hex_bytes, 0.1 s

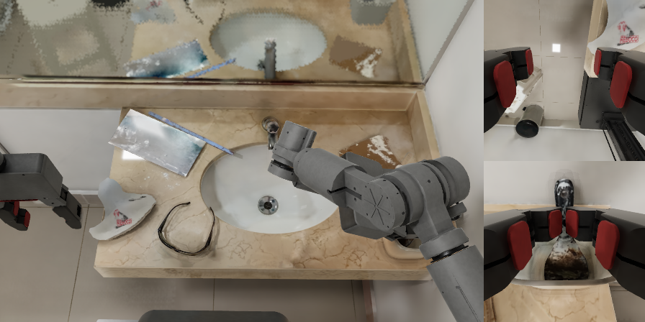R 466 1029 416, 85 53 0, 0 0 -100, 5. L -457 1024 400, -1 100 0, 100 1 -1, 106. Camera 1155, 1 88 48, 100 -1 0

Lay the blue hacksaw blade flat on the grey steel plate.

8057F87E6800800800B82800800800800800800000
